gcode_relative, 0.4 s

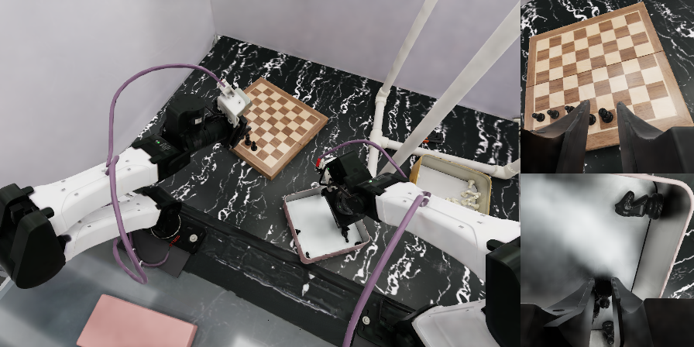R 208 -99 24, 30 14 -94, 73 -66 14, 17. L 284 215 156, 88 -38 -27, -44 -87 -21, 26. Camera -120 -10 712, 45 20 -87, 42 -91 1

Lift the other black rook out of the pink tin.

T1 G91 G1 X0.1 Y-0.2 Z-0.8 A0.0 B0.1 C0.0 S10.8
T2 G91 G1 X0.0 Y0.0 Z0.0 A0.0 B0.0 C0.0 S25.6
